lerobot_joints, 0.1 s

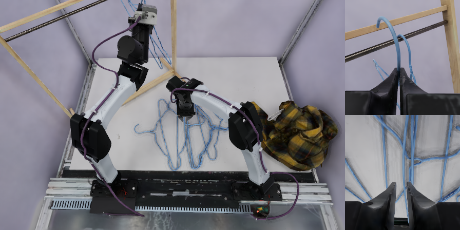R joints 44 124 107 -62 8 40, 316 1 86, 22 4 -97, 6 -100 -2, 17. L joints -24 100 95 38 -18 31, 510 159 523, 86 -4 51, 13 -95 -28, 4. Camera -160 16 962, 49 4 -87, 3 -100 -3
{"right_j1.pos": 43.7, "right_j2.pos": 123.9, "right_j3.pos": 107.1, "right_j4.pos": -62.4, "right_j5.pos": 7.8, "right_j6.pos": 40.4, "right_grip.pos": 20, "left_j1.pos": -24.3, "left_j2.pos": 100.2, "left_j3.pos": 95.4, "left_j4.pos": 37.8, "left_j5.pos": -18.3, "left_j6.pos": 31.3, "left_grip.pos": 4}

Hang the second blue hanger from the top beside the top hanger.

{"right_j1.pos": 44.5, "right_j2.pos": 124.6, "right_j3.pos": 107.2, "right_j4.pos": -62.9, "right_j5.pos": 9.2, "right_j6.pos": 41.5, "right_grip.pos": 20, "left_j1.pos": -24.2, "left_j2.pos": 102.1, "left_j3.pos": 95.3, "left_j4.pos": 38.6, "left_j5.pos": -18.0, "left_j6.pos": 29.5, "left_grip.pos": 0}
